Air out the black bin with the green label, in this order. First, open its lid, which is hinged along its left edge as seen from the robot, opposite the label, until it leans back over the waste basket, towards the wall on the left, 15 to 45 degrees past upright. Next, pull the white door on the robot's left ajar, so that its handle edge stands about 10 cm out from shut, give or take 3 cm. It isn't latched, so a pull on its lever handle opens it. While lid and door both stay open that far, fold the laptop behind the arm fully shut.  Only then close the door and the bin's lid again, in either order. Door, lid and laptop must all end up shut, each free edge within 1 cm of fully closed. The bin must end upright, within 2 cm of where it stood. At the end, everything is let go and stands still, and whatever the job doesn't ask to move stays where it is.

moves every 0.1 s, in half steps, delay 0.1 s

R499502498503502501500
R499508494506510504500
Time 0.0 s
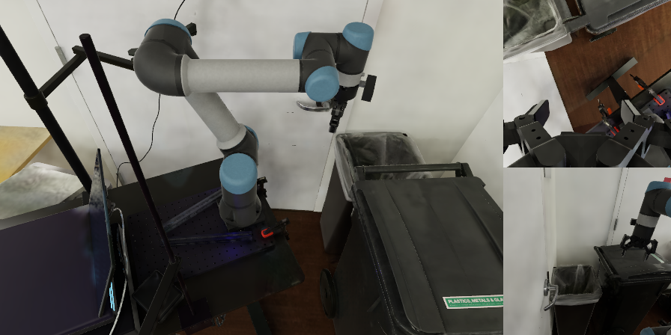C549 R563673447500600501466501406085

R498518486512522506500
R497528479520536508500
R496536473528546511500
R499538470535556512500
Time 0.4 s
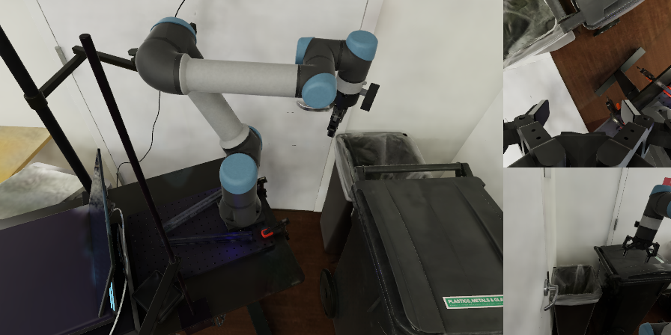C549 R563675445498600508456506411085

R502538468539566512500
R508536467543574510500
R517532463546580509500
R527528456550584507500
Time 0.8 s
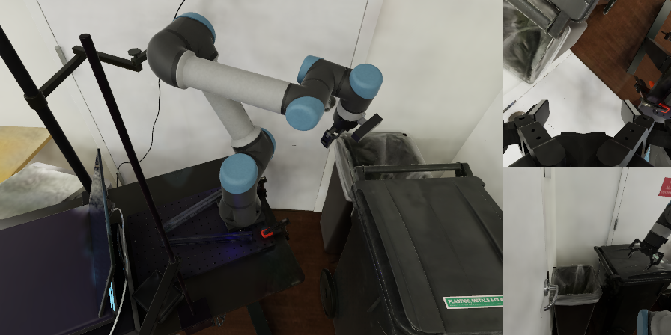C549 R564681440499595532425520437085

R536520447553588503500
R543514437555592500500
R546506425556592495500
R549500412554592492500
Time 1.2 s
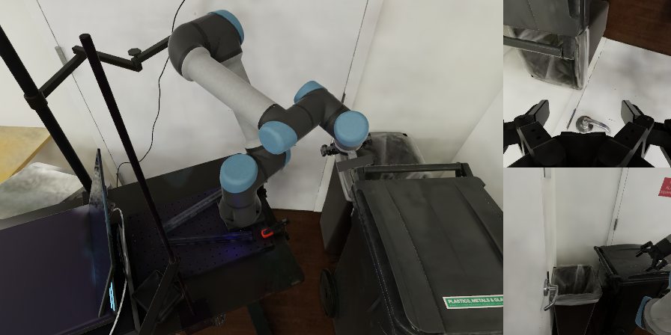C549 R571685429526578557405531502085

R545496400550586489500
R539492392547582486500
R530490388543576484500
R520490390539570484500
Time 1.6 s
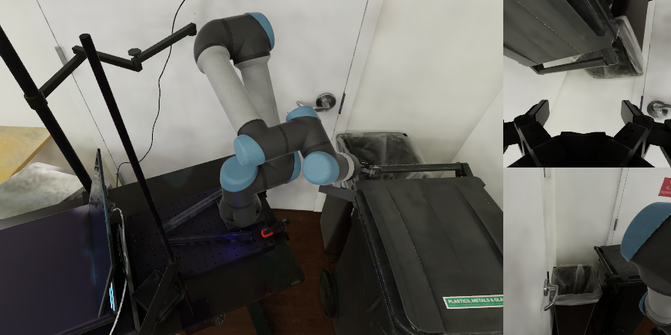C549 R580683410562557554424528559085

R513492398532560484500
R505494413527550487500
R501496433519538489500
R498498459513524494500
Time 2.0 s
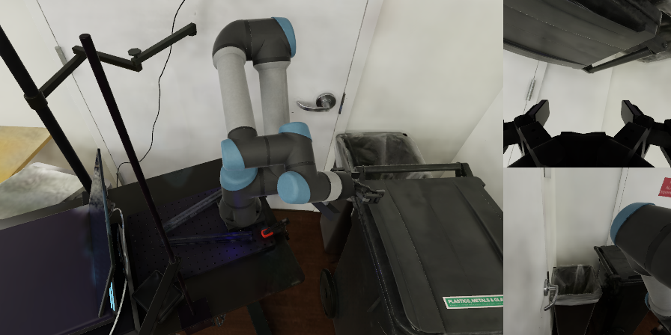C549 R582681392584541536453520586085

R498502483505510497500
hold
R499504503
R499504503
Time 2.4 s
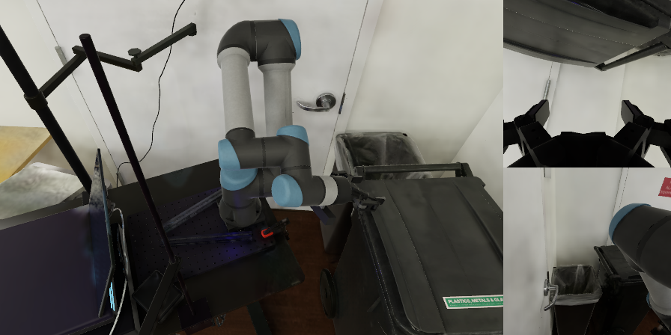C549 R582681389587538531460518590085

R499504503
hold
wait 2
R502500499506502499500
R512500497518506496500
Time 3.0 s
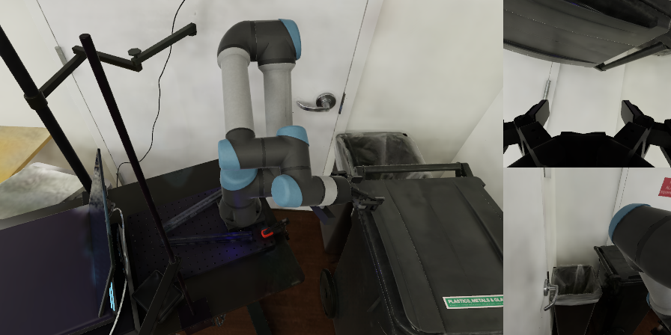C549 R582681389587538531460517590085

R522500490537516489500
R532502483557524484500
R535506472575532481500
R535512458591536481500
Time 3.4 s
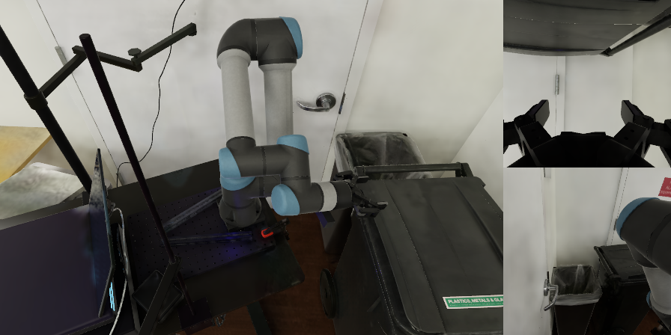C549 R586682387593524529471497596085

R532524447601542480500
R525538437608546481500
R515556430609548483500
R502572430608548485500
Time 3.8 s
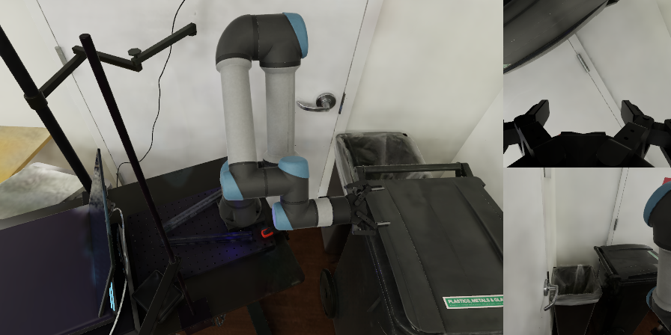C549 R591686377600498509491441581085

R491586435605548487500
R480594445597546489500
R475596457585542492500
R473588471571536495500
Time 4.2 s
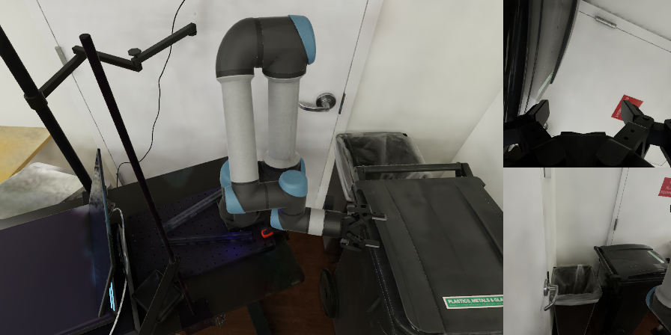C549 R589701365597494476502405530085

R476570483554526496500
R485546492532516498500
R495522498515506499500
R500506500
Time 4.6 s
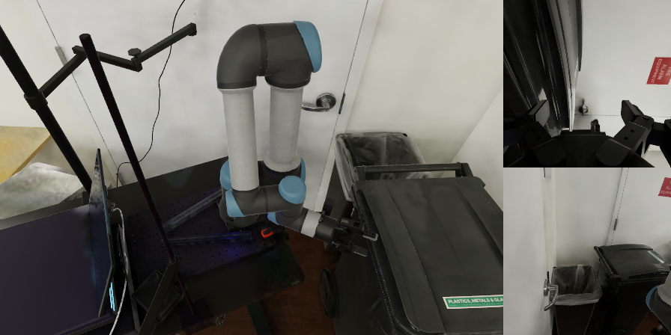C549 R585713362592502461502400500085

hold
hold
hold
R506504504501502502460
